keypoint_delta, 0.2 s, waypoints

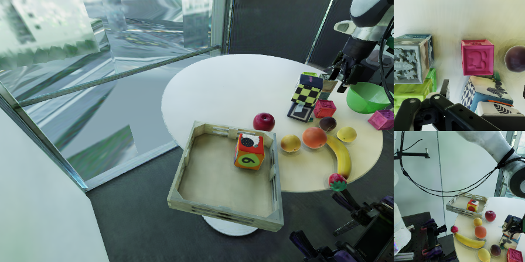R 506 383 600, -2 100 -4, -19 -4 -98, 88. Camera 518, 0 72 69, 100 0 0

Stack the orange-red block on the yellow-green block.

R504517492502496509509504508
